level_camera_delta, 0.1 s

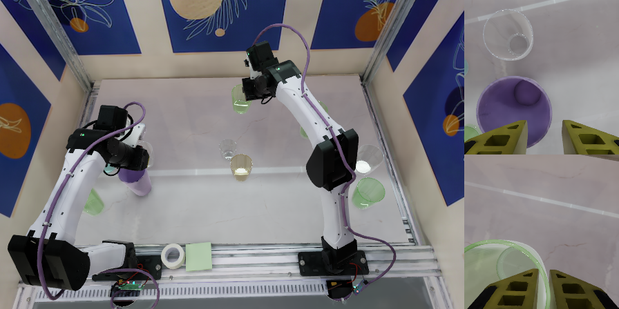R 54 735 676, -21 81 54, 96 9 25, 7. L -287 759 435, 7 93 36, 98 -1 -19, 24. Camera 948, -1 86 51, 100 2 0

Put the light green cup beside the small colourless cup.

R463508504506498501493 L480491485500502498501
